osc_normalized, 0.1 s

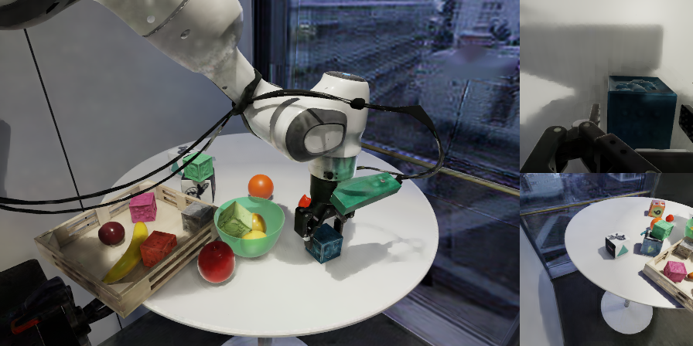R 652 -200 38, 0 -1 -100, -97 24 0, 76. Camera 185 -485 494, 61 63 -48, 72 -69 0

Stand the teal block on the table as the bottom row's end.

[0.000, 0.002, -0.002, 0.000, 0.000, 0.000, -0.73]
